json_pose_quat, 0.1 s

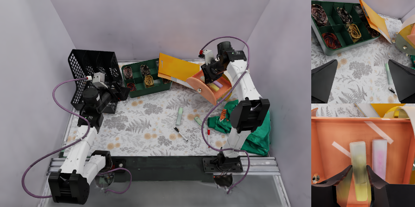R 408 -244 213, 38 32 -87, 62 -78 -1, 24. L 320 211 258, 90 -39 -18, -26 -83 49, 90. Camera -185 24 955, 52 2 -86, 0 -100 -2
{"right": {"position": [0.408, -0.244, 0.213], "rotation": [0.090, -0.912, -0.318, -0.242], "gripper": 0.024}, "left": {"position": [0.320, 0.211, 0.258], "rotation": [0.289, 0.768, 0.045, 0.570], "gripper": 0.090}}

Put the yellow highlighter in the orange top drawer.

{"right": {"position": [0.408, -0.245, 0.213], "rotation": [0.089, -0.913, -0.317, -0.242], "gripper": 0.037}}
